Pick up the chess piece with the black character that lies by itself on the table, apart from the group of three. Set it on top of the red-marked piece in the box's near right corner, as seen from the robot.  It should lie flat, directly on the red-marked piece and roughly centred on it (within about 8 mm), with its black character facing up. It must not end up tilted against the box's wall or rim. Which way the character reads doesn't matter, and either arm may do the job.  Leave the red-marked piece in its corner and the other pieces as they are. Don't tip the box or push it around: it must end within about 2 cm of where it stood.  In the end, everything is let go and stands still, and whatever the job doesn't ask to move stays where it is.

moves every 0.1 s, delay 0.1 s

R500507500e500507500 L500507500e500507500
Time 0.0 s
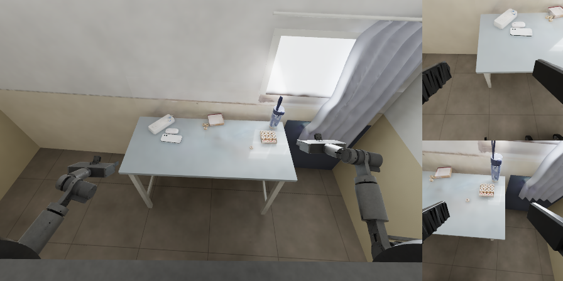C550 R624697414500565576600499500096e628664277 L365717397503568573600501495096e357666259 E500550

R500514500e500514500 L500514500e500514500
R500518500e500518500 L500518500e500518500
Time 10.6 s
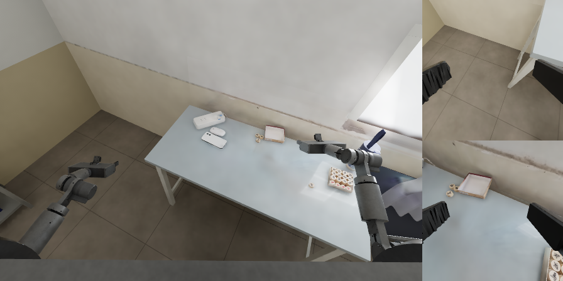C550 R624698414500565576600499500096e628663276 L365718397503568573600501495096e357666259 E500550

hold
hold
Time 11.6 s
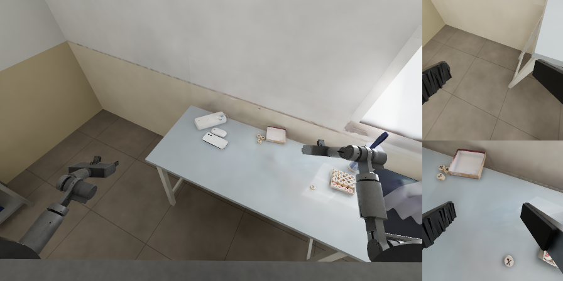C550 R628705402504581559599504489076e625663278 L365718397503568573600501495096e357666259 E500550

R517531458482510504487
R516533460482510504489
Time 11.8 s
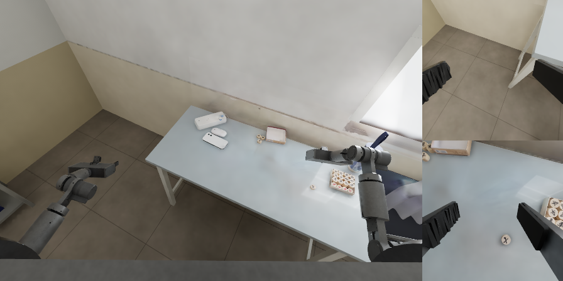C550 R632712392505588546598505481067e626663278 L365718397503568573600501495096e357666259 E500550

R512535467482509504487
R510537475482509504489
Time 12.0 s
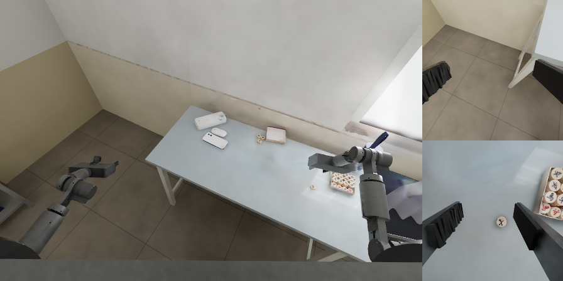C550 R635720383504594533596505473058e626663279 L365718397503568573600501495096e357666259 E500550

R507531483483509503500
R504525489485508503500
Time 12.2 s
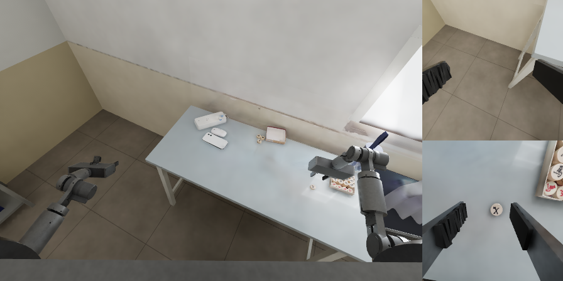C550 R637728378503598519594503466052e626661284 L365718397503568573600501495096e357666259 E500550

R503517494487507503500
R502510497489506502500
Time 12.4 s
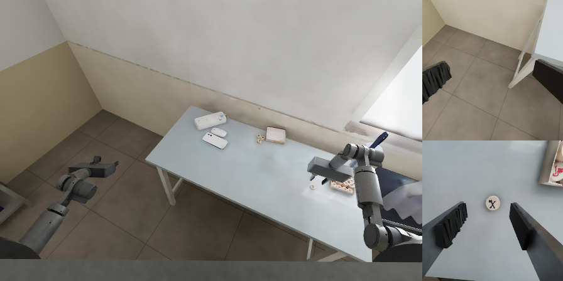C550 R637733375502600507592501460052e626659290 L365718397503568573600501495096e357666259 E500550

R501504499495503501500
hold
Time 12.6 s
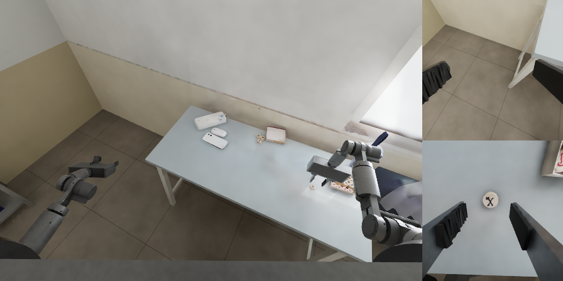C550 R638735375500600500590500457052e626657294 L365718397503568573600501495096e357666260 E500550

hold
hold
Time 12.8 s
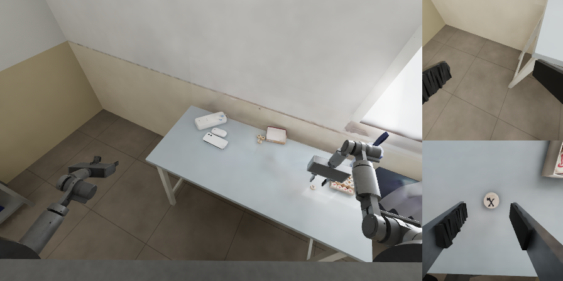C550 R638735375500600500590500457052e626657295 L365718397503568573600501495096e357666259 E500550

hold
R501508500
R501516499
R500518498
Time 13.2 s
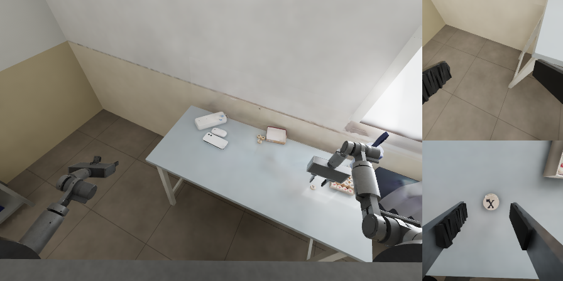C550 R638737375500600501590500457052e626657295 L365718397503568573600501495096e357666259 E500550

R500518498
R500515498
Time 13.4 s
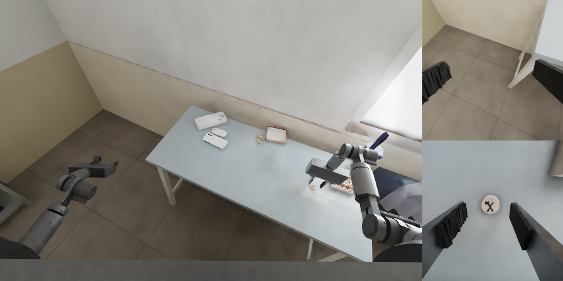C550 R638741374500600501590500457051e626657294 L365718397503568573600501495096e357666259 E500550

R500512499
R500509500499500500493
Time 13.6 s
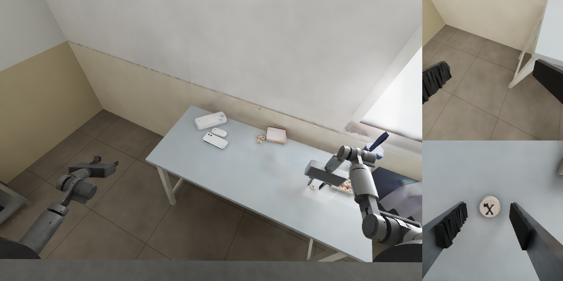C550 R638744374500600500590500457051e626657295 L365718397503568573600501495096e357666259 E500550

R500506500500500500493
R500504500500500500494
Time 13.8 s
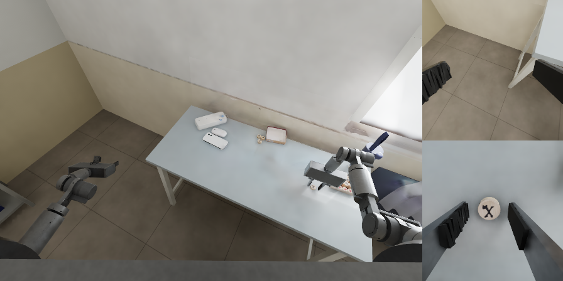C550 R638746374500600500590500457047e626657295 L365718397503568573600501495096e357666260 E500550

R500503499
R500501500500500500478
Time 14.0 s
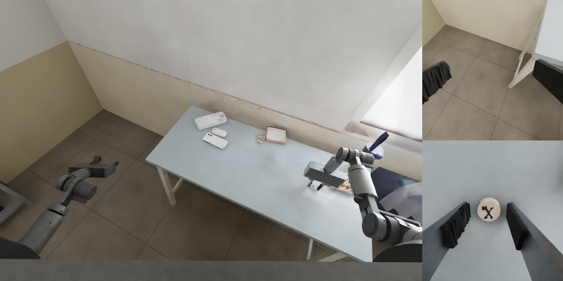C550 R638747374500600500590500457043e626657295 L365718397503568573600501495096e357666259 E500550

R500500500500500500479
R500501500500500500493
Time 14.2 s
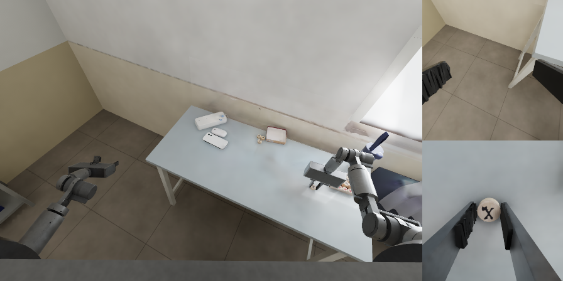C550 R638747374500600500590500457027e626657295 L365718397503568573600501495096e357666259 E500550

R500501500
hold
